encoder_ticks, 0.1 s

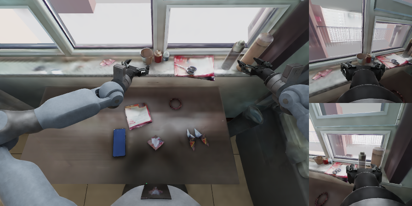R joints -108 -8 70 96 94 -12 1, 650 -441 333, 91 17 -38, 18 -98 0, 81. L joints 144 45 -100 -102 -103 1 -34, 694 80 269, 87 -32 -38, -34 -94 0, 103. Camera 150 0 906, 43 1 -91, 0 -100 -1
823,1962,2844,3138,3121,1908,2057,81,3686,2555,915,892,878,2055,1664,103

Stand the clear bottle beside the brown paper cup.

801,1929,2839,3115,3143,1937,2056,80,3686,2555,916,892,877,2056,1664,103
